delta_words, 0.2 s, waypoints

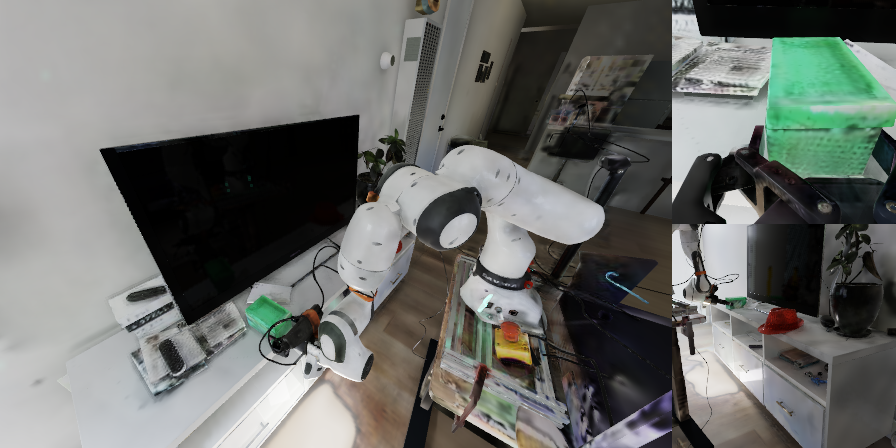R -179 724 484, -79 30 54, 57 1 82, 87. Camera 958, 1 53 85, 100 -2 0

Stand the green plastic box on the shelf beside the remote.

R near 2 tipaway 0 close 1
